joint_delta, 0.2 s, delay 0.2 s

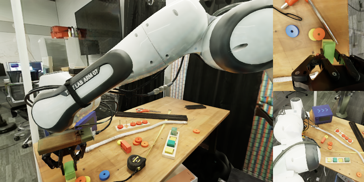R joints 36 35 -3 -88 3 123 44, 590 383 43, -2 0 -100, 22 97 -1, 32. Camera 127 471 426, 71 -66 -24, -68 -73 -3

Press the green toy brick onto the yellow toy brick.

R499512501496502516497468
